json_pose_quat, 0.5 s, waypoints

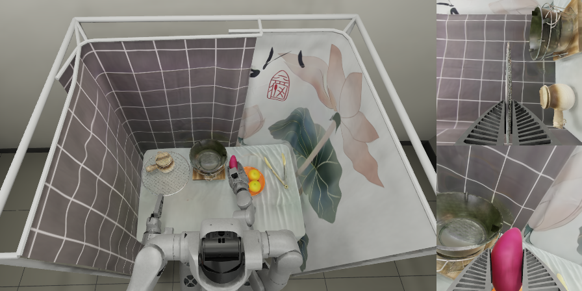R 477 -96 209, 84 9 -53, 28 -92 29, 51. L 289 290 269, 99 -13 1, 1 1 -100, 9. Camera -129 17 1517, 49 -2 -87, -3 -100 0
{"right": {"position": [0.477, -0.096, 0.209], "rotation": [0.060, 0.854, 0.195, 0.479], "gripper": 0.051}, "left": {"position": [0.289, 0.290, 0.269], "rotation": [0.471, -0.464, 0.531, -0.531], "gripper": 0.009}}

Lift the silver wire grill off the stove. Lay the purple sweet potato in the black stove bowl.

{"right": {"position": [0.486, -0.086, 0.225], "rotation": [0.055, 0.843, 0.204, 0.495], "gripper": 0.036}, "left": {"position": [0.277, 0.297, 0.278], "rotation": [0.469, -0.468, 0.530, -0.529], "gripper": 0.000}}
